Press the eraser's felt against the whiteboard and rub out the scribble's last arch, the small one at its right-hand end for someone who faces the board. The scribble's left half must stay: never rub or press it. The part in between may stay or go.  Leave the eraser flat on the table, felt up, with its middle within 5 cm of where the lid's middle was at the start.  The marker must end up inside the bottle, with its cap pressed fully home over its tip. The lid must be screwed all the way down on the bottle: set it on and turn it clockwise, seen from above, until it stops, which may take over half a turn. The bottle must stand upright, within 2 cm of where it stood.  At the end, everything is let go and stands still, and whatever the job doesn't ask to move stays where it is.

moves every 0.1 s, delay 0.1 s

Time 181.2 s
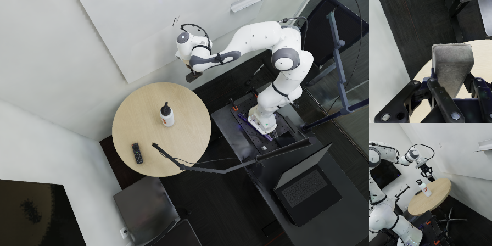C573 R523780420524597502511500401044e616673390

R505563440494561476490
R505562442490560473490
R502557445484557471490
R501554448479555471490
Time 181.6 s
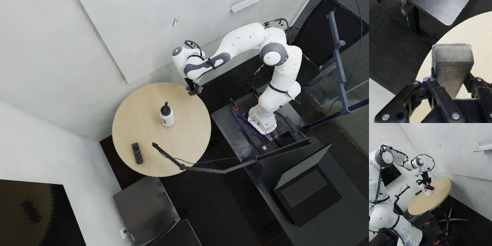C573 R525800400537590476450497413044e606682400

R500549450474551473490
R500546452471549475490
R498541459473542480490
R499537464476536484490
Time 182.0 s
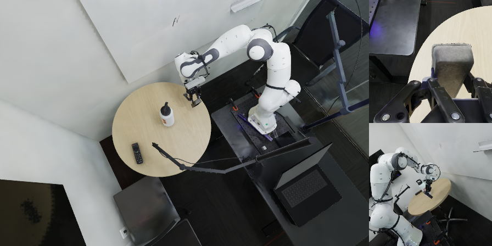C573 R526816384532569435412497453044e599695414

R501529474483524489490
R502522481489515493490
R501512489495507495490
R501504493498503497490
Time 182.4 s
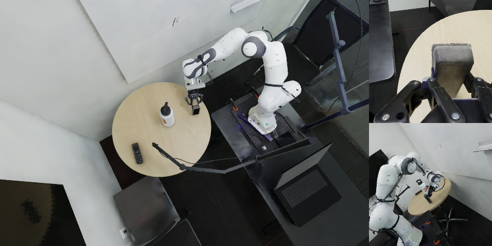C573 R525827377518552416402499478044e599706424

R501499495
R502496497
R502496497
R503496497
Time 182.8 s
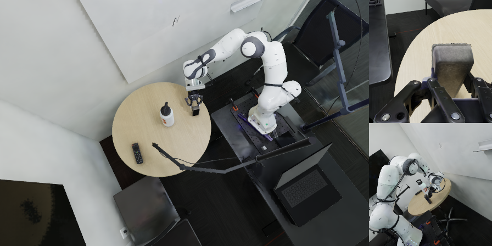C573 R525828376516551415402499480044e599708425

R503497497
R503498497
R503501497
R503503497
R503504497
R503505497
R502505498
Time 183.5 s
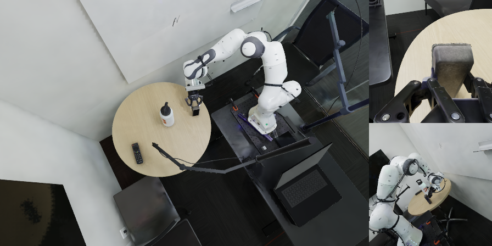C573 R525828376517550415402500481044e599708425

R502504498
R502504499501499499526
R502503499501499499526
R502503499501499499526
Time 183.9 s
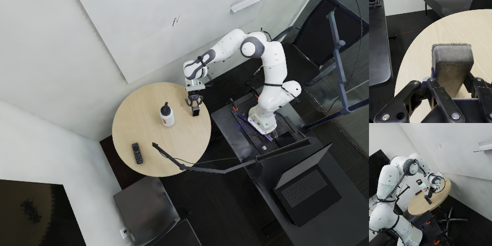C573 R525829376517550415402500481047e598709425

R502503499501499499520
R502502500505499500517
R501501501509499501508
R503498500521499504514
